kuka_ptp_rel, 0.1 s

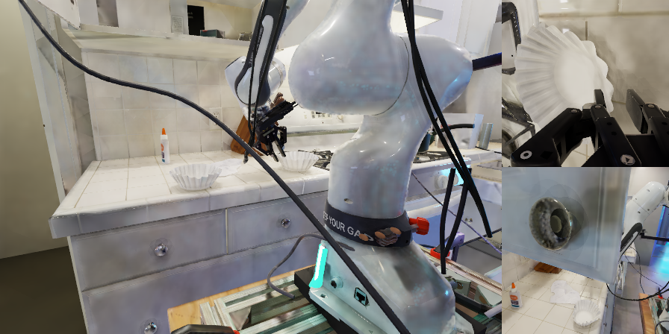R joints -11 7 5 -136 -47 137 31, 491 -135 57, 0 -49 -87, -1 87 -49, 28. Camera -270 316 234, 89 -40 -24, -41 -91 0

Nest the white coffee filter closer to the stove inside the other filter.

PTP_REL {A1 -0.08, A2 0.36, A3 -0.15, A4 0.04, A5 -0.37, A6 0.31, A7 0.24}
GRIP(28.2)
